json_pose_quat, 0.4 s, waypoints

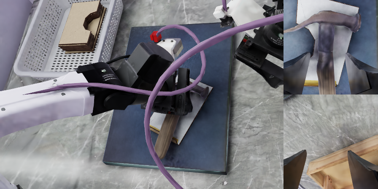R 333 -245 141, 11 28 -95, 91 -42 -1, 72. L 291 -25 59, 45 -30 -84, -24 -95 20, 61. Camera -19 -189 717, 43 33 -84, 13 -95 -30
{"right": {"position": [0.333, -0.245, 0.141], "rotation": [0.087, -0.835, -0.529, -0.123], "gripper": 0.072}, "left": {"position": [0.291, -0.025, 0.059], "rotation": [0.131, 0.955, -0.092, 0.249], "gripper": 0.061}}

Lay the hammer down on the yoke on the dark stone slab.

{"right": {"position": [0.332, -0.244, 0.141], "rotation": [0.083, -0.835, -0.530, -0.124]}, "left": {"position": [0.282, 0.008, 0.153], "rotation": [0.128, 0.956, -0.088, 0.248], "gripper": 0.062}}
